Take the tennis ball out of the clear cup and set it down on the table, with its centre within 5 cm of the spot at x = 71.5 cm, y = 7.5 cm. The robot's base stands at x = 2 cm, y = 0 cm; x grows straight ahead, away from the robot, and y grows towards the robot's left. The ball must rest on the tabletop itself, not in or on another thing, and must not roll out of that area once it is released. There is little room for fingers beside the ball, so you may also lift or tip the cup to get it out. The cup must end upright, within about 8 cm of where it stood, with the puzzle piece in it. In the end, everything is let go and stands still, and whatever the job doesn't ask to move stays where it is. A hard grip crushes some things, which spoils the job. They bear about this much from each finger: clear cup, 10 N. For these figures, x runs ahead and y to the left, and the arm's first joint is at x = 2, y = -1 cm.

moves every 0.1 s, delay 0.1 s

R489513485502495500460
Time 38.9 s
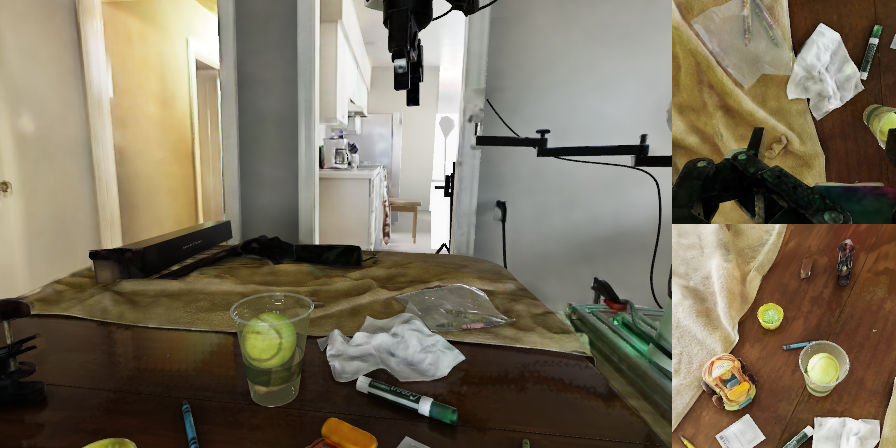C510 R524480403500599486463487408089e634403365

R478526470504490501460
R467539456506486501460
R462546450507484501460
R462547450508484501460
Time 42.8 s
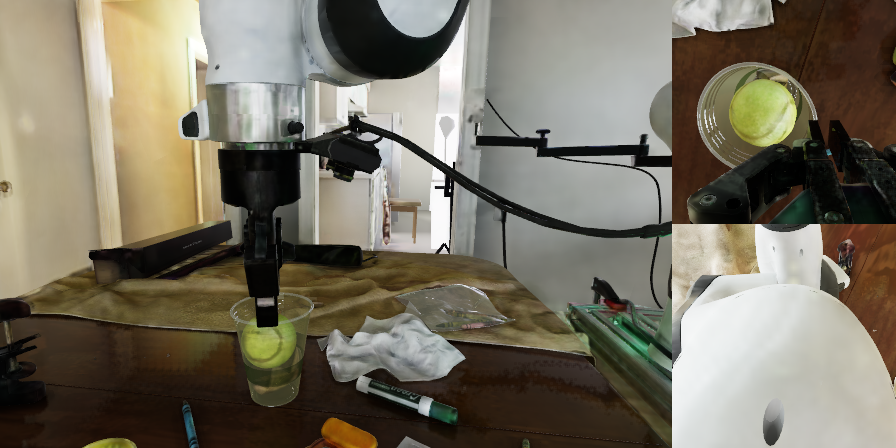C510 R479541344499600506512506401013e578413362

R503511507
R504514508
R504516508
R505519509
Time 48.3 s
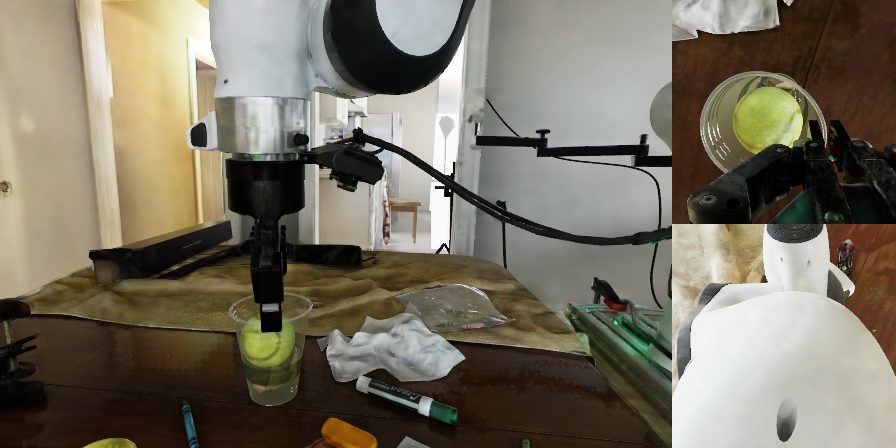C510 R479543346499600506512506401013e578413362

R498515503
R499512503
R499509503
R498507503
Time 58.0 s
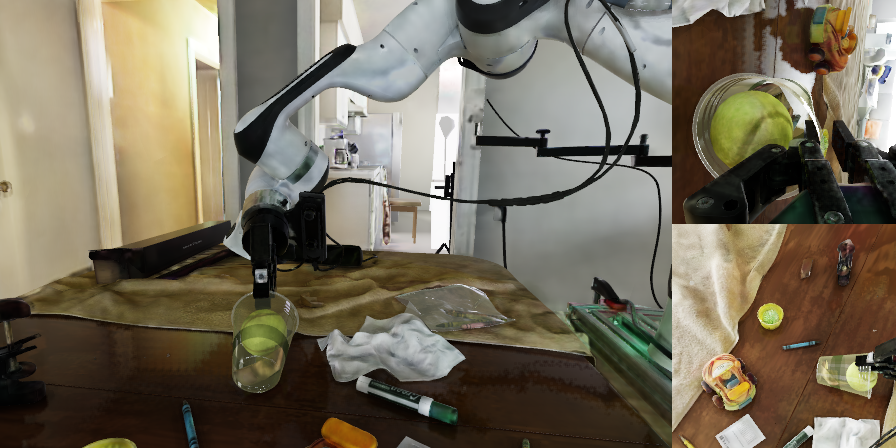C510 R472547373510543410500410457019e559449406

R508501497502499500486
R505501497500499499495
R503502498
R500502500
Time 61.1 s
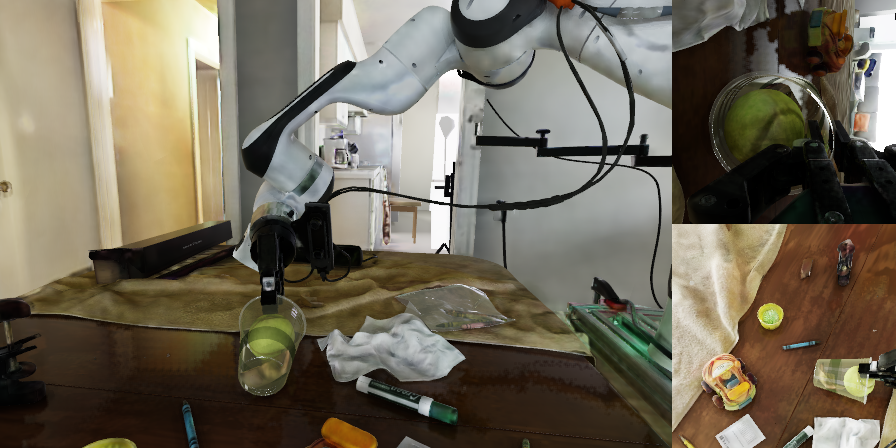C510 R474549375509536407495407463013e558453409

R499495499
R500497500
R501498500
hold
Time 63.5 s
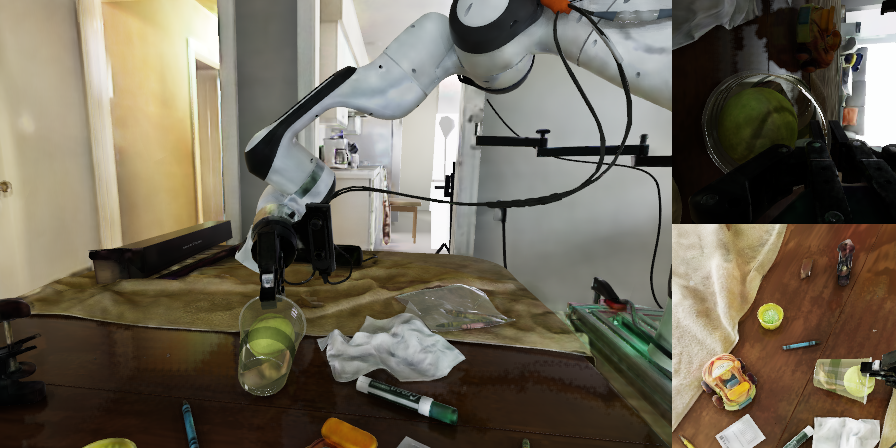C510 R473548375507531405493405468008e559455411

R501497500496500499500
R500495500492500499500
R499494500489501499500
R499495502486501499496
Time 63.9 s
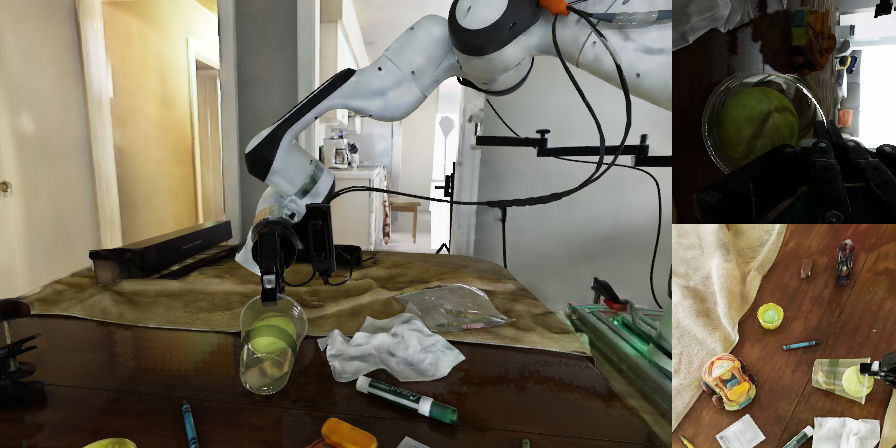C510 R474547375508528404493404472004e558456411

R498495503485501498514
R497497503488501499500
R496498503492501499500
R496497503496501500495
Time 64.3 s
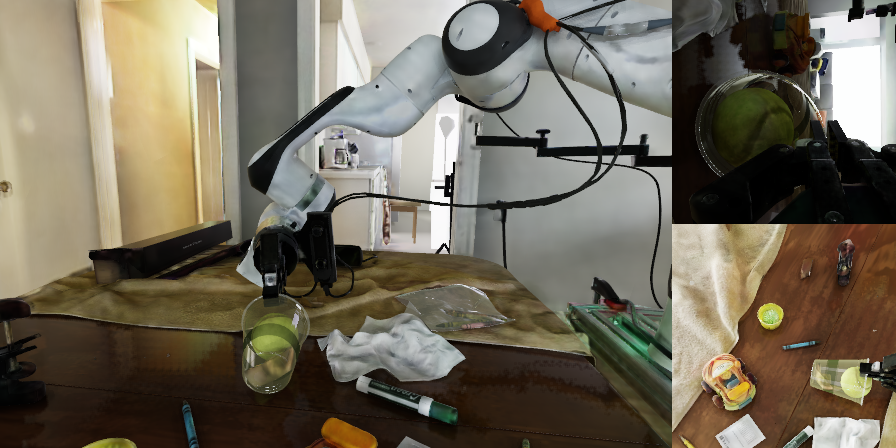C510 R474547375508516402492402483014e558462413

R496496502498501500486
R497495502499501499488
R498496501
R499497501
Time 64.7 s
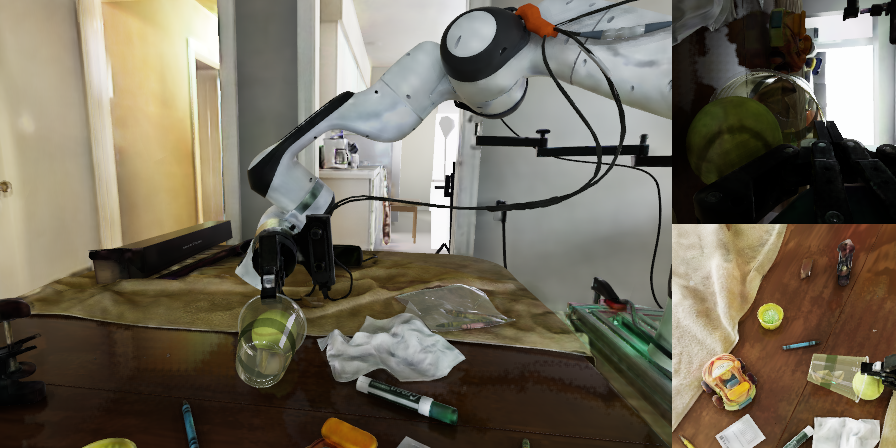C510 R473547375508515401493401485005e558465414

hold
R500500500503501499500
R501502498508501500495
R501504497512500501514
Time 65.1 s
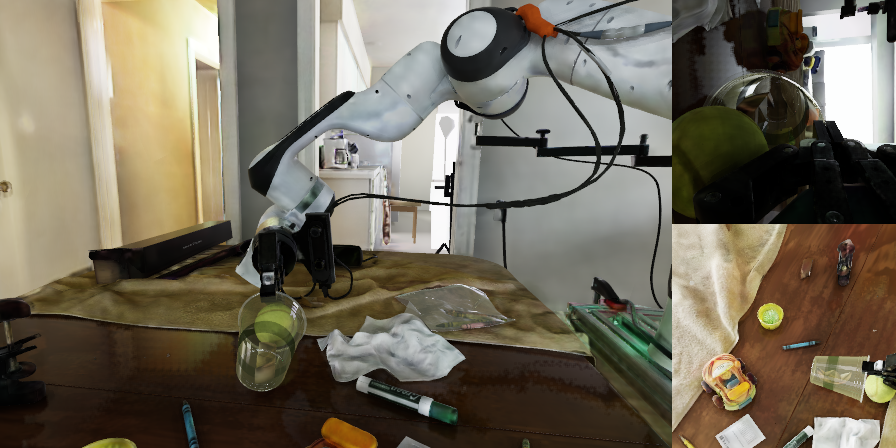C510 R473546375507514401492401485005e558464414

R501505496515500501500
R504506495518499501500
R507508494519499500491
R510508496516499500486
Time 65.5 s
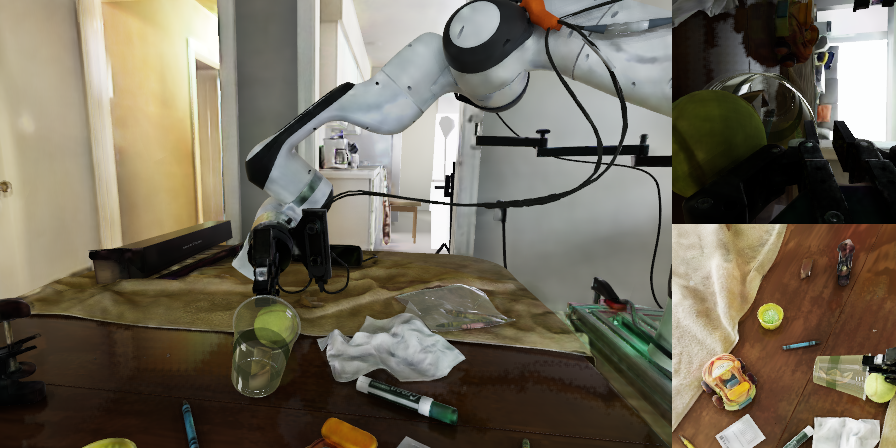C510 R471546375506521403493403478018e558461413

R512507498512499499489
R513507500509499499500
R512508502508499499500
R510508502508499500500
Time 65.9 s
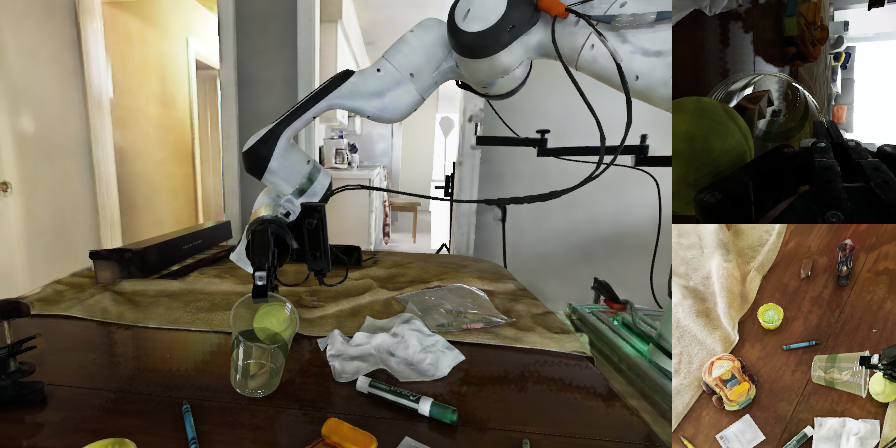C510 R471546374506527404493404473005e558457411

R509508501508499500495
R509505500506499500514
R508503498504499500500
R506502497
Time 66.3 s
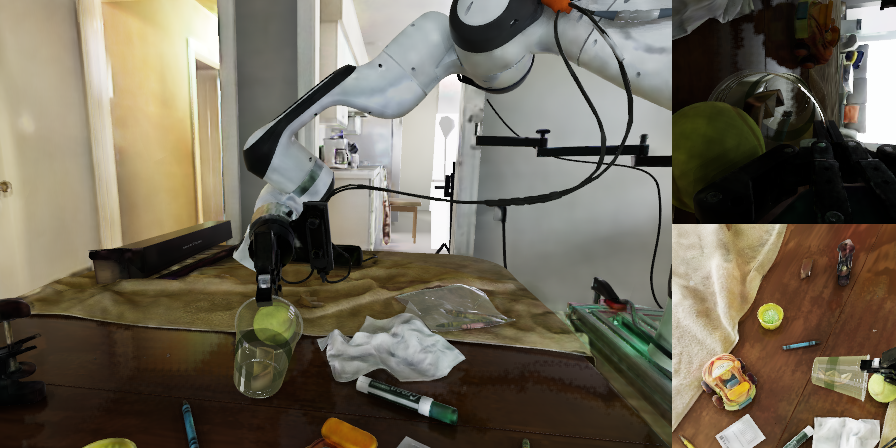C510 R472547375506532405492406468010e559454410

R504502498501499501490
R502502499500500501486
R500502500499500501489
hold
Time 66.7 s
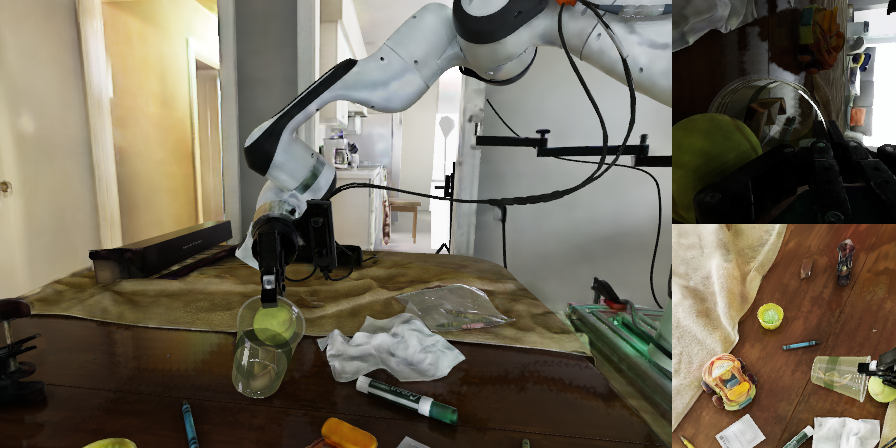C510 R474548374507534406493406465005e559452409

R497500501
R497499500
R497499500
R497499500
R497499500
R497499500
R497499500
R497499500
R497499500
R497499500
R498499500
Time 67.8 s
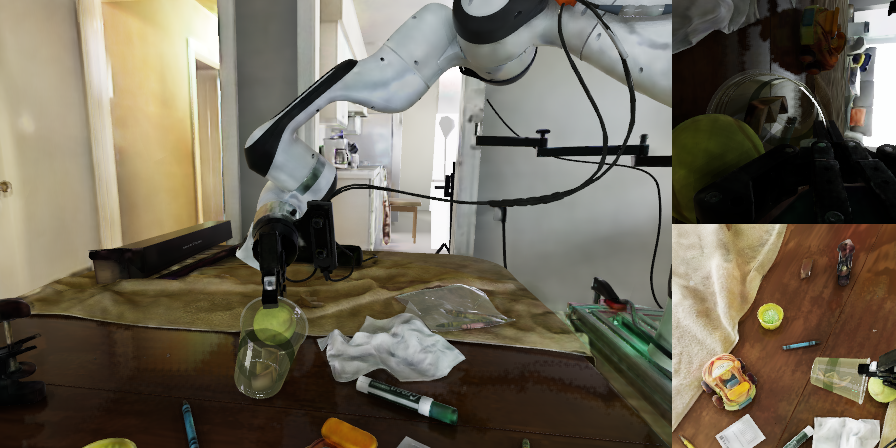C510 R474548374507534406493406465005e559452409

hold
hold
hold
hold
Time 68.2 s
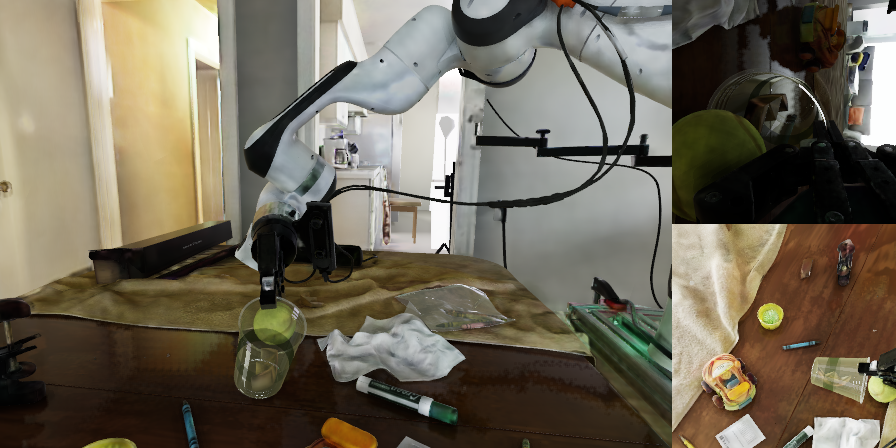C510 R473548374506534406493406466005e559453410

hold
hold
hold
hold
hold
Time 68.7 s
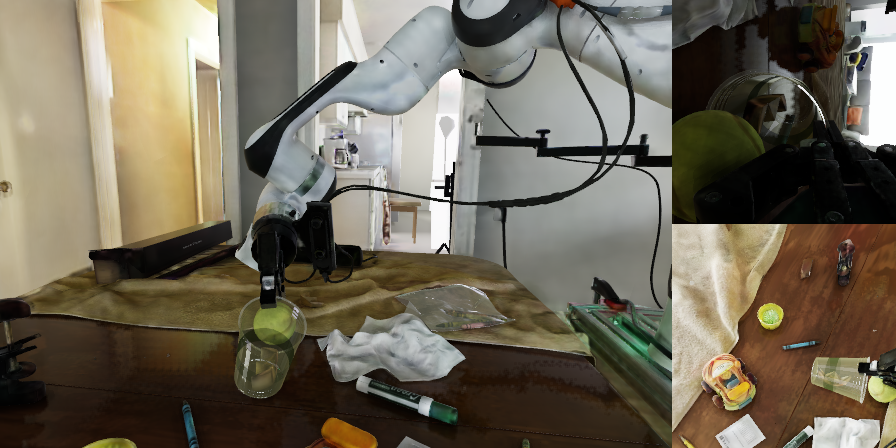C510 R473548374507533406493406467005e559453410

hold
R500500499505504499514
R499501498509508500508
R500503496513509500505
R504503493516509499500
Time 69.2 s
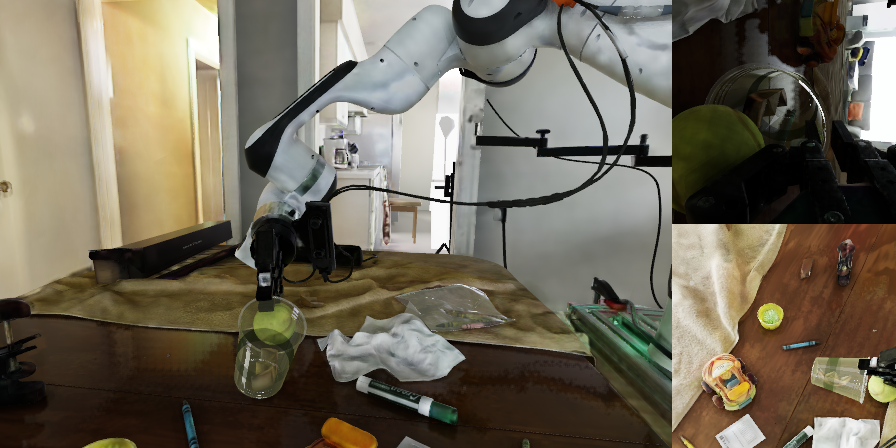C510 R472548374503535406493406465015e559451409

R508500486517506499500
R509497481517504499500
R511493477517502500500
R512489475517501500500
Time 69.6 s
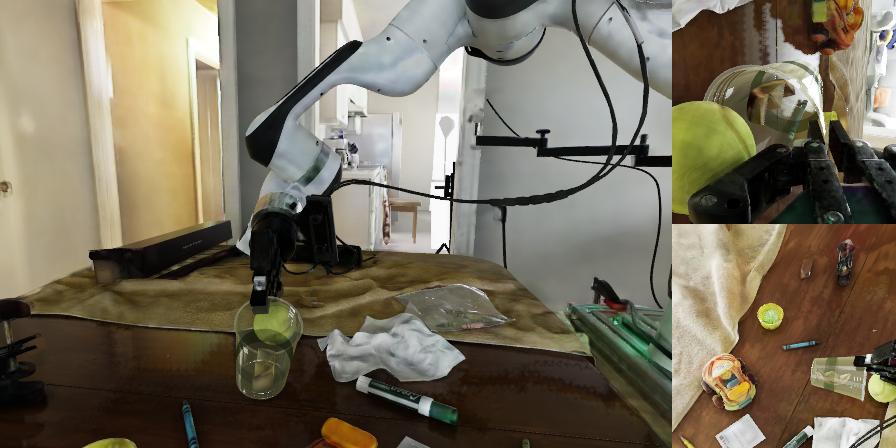C510 R471548371499545411491411455013e561443405

R513488475518500501500
R513489476520499502500
R513491478523499502500
R514494480525499501500
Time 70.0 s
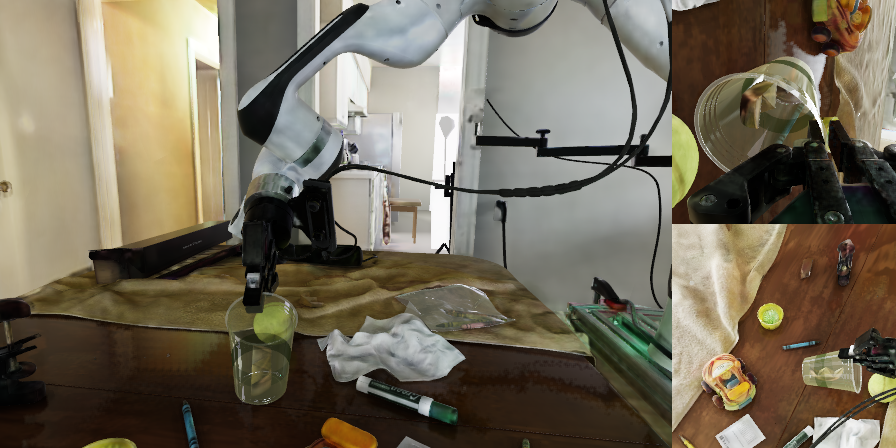C510 R470545363499556417493417445013e563434397

R515496482527499501500
R515496484528500500500
R514497485528500500500
R514498487528500501500
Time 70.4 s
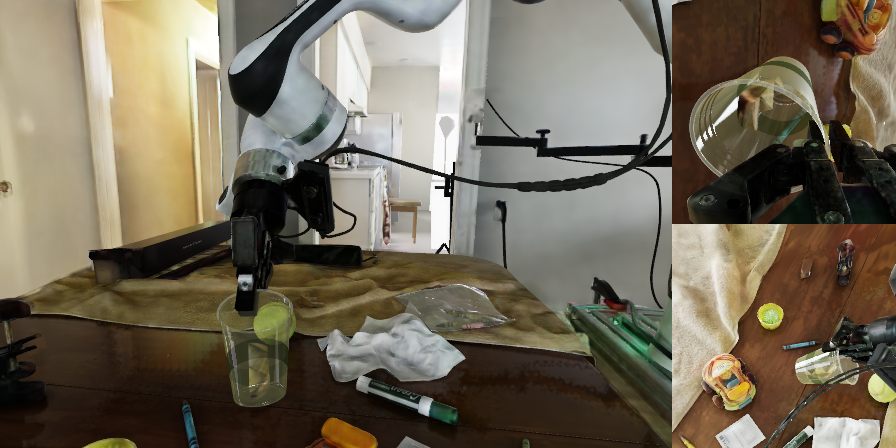C510 R470543355500572430495430429013e566426387

R513499488527500501500
R513500490527500502500
R512500490527500502500
R511500490527500502500
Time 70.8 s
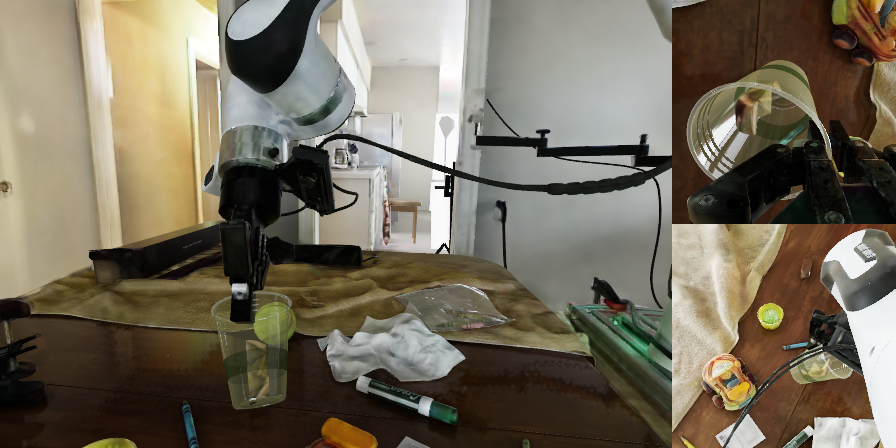C510 R471543348501585448495448415013e569421378

R510500488526500502500
R508500487526500503500
R507501486525500504500
R506502487523500504500
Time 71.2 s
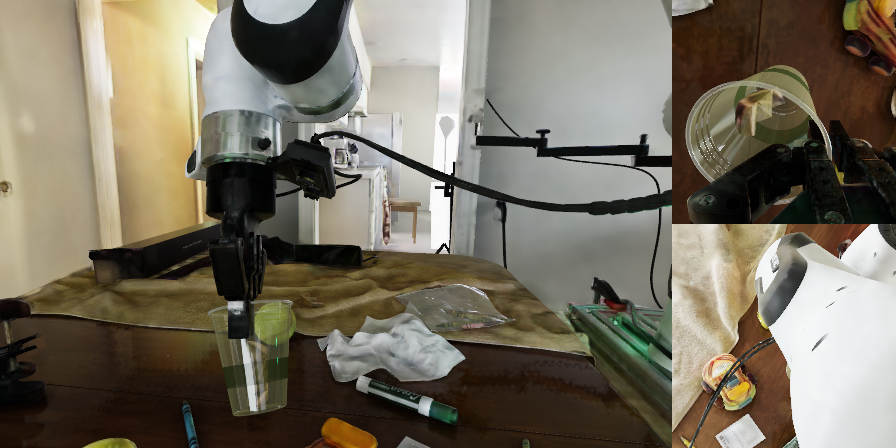C510 R472545341503595469496470405013e570418369

R505500491518499504500
R504500495515499504500
R503500498513499504500
R502500500512500504500
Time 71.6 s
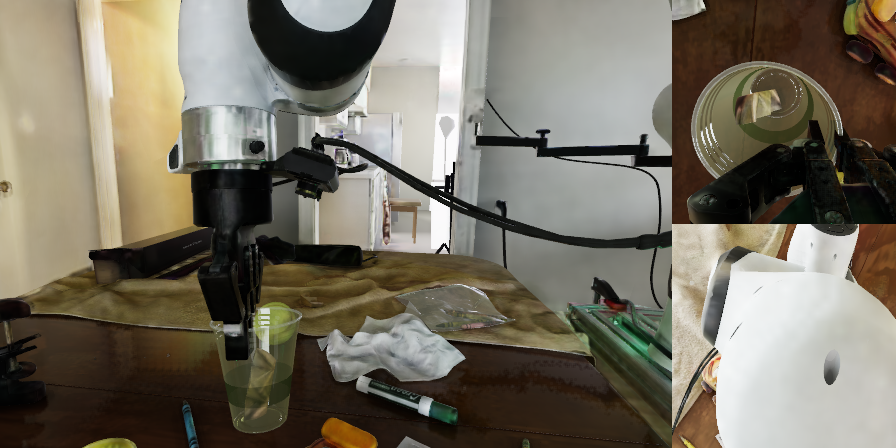C510 R473546336503599486496486401013e570418363

R501499500509500504500
R500499499509499504500
R499500498509499504500
R499501497509499503500
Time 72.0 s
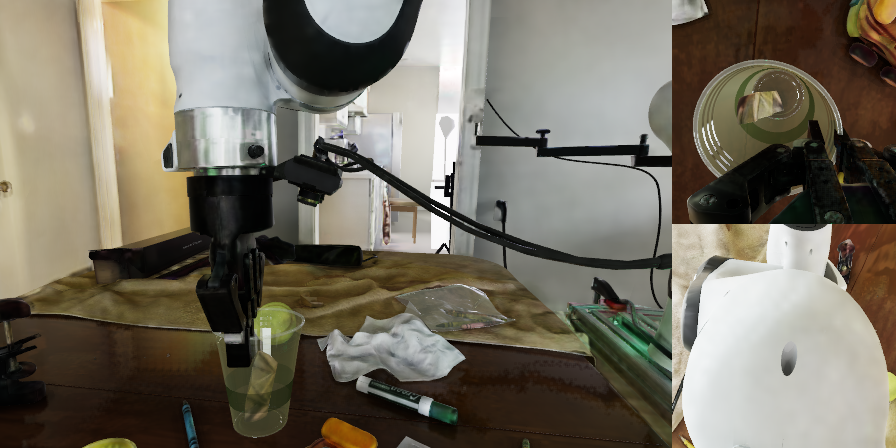C510 R474547335502600494496494400013e570418360

R499502496509499503500
R498501498507498503500
R497501500505498502500
R497500502503499502500
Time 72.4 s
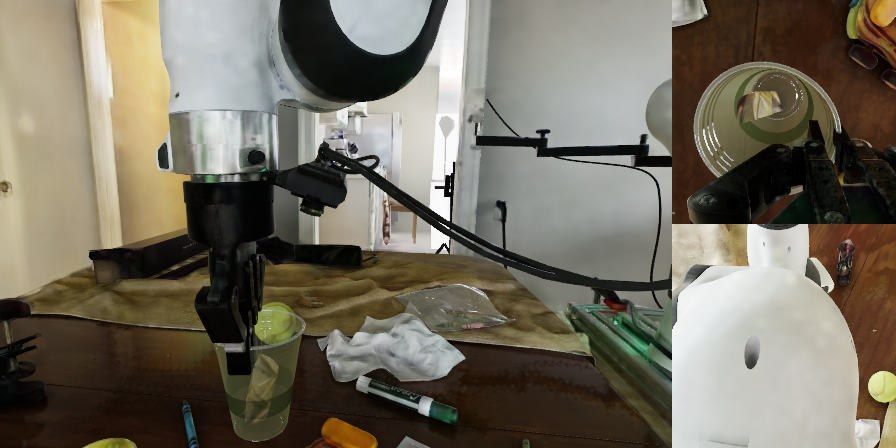C510 R475548333501600500497500400013e571418358

R496499504502499502500
R496499504502499502500
R496499503502499502500
R497499501502499502500
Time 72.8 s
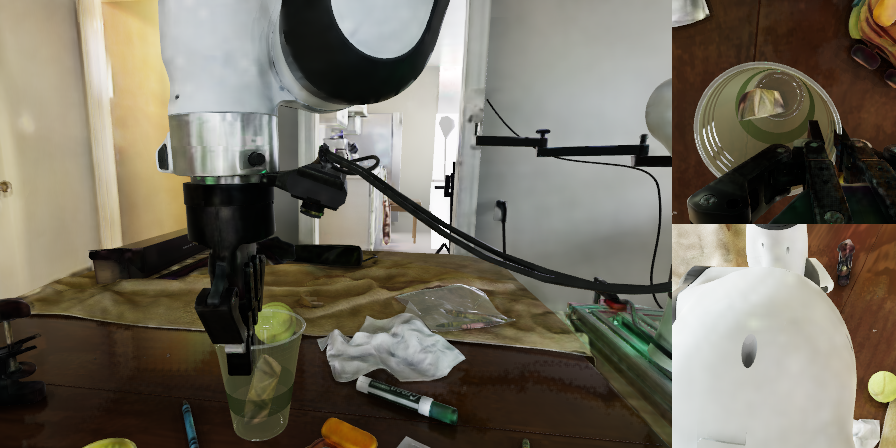C510 R474548333501600501497501400013e571418358

R498499500
R498499499
hold
hold
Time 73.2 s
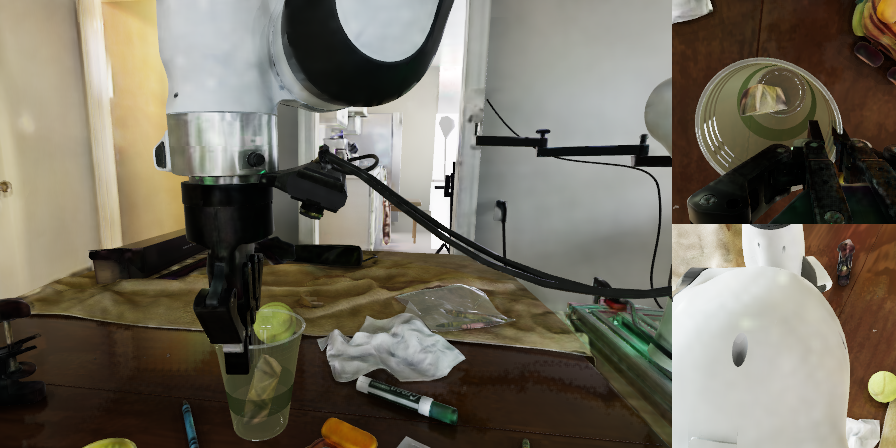C510 R474548333500600503497503400013e571418357

hold
hold
hold
hold
R501498500500500500540
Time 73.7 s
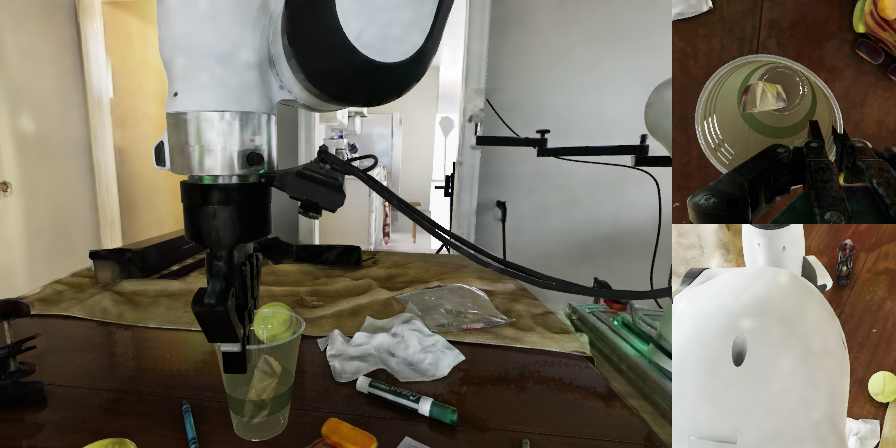C510 R473547333500600503497503400013e571418357

R501495500500500500540
R501487501500500500540
R501479501500500500540
R502472512500500500540
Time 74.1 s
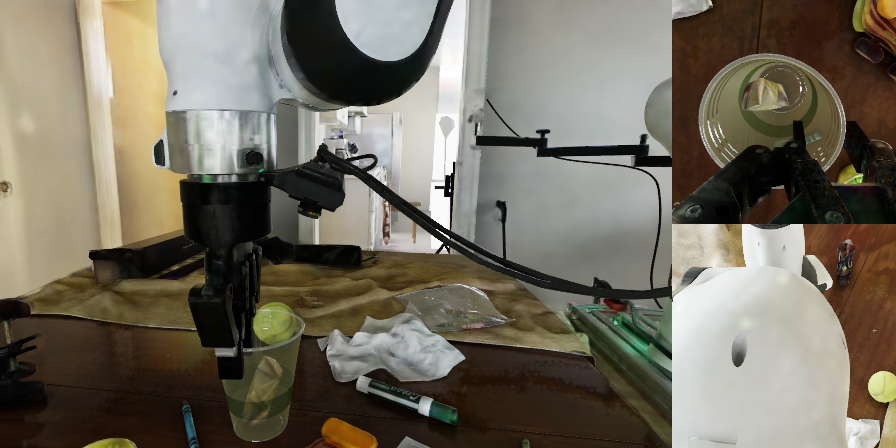C510 R473547333499600502497502400040e571418357

R504467522500500499540
R507472540500499498534
R509479554499499497525
R510489566498498497515
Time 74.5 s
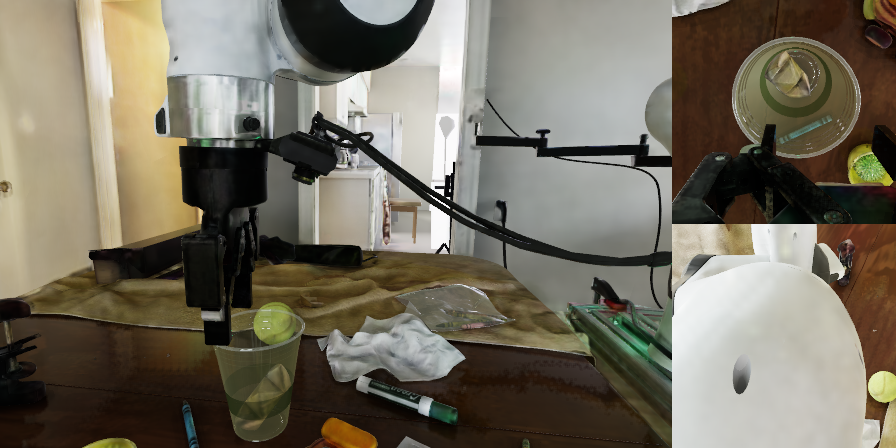C510 R471540339497600503496503400079e574416359

R513496570497498497505
R514500570497498497500
R514500567496498498500
R512501563496498498500
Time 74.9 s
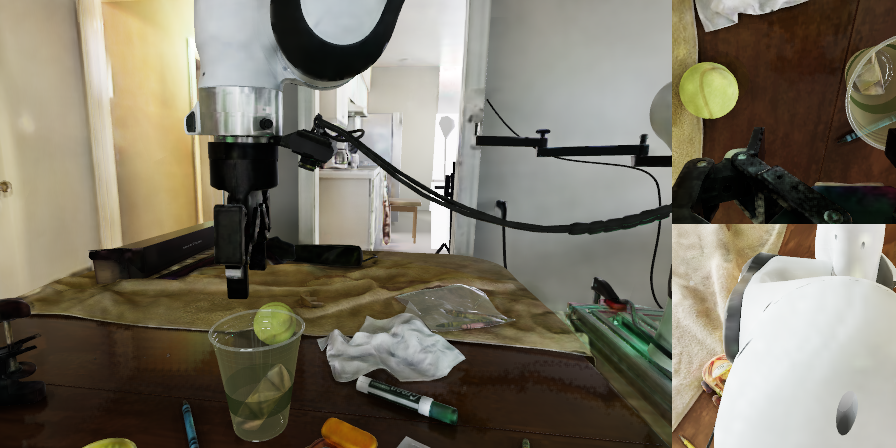C510 R471539362498600504496504400089e575415365

R511502560496498499500
R509508551496498500500
R508516542496498500500
R506522527496498500500
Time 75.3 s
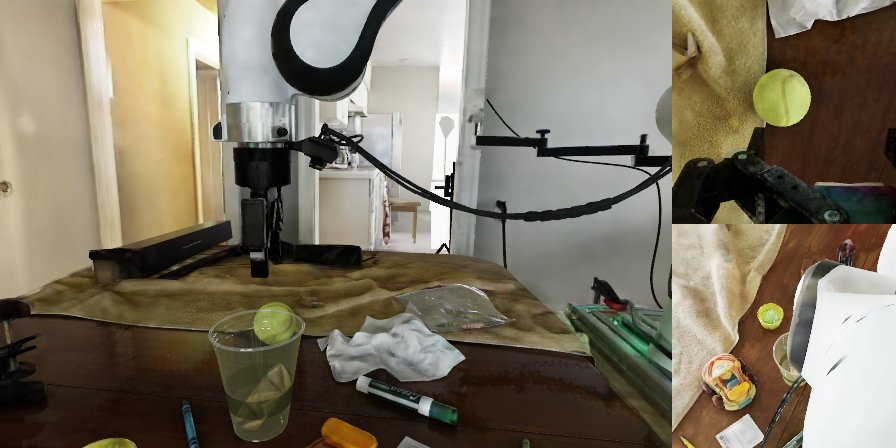C510 R473540382499600503496503400089e575415370

R504527515497498500500
R502521504497498500500
R501514498497498500500
R501506497497498500500
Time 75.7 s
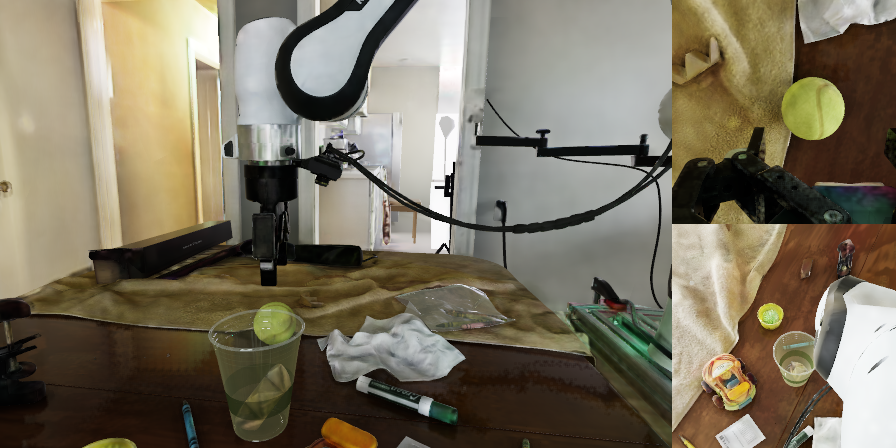C510 R474546389500600503496503400089e573416372

R500502497497499500500
R500501497497499500500
R500501497497499500500
R500501498
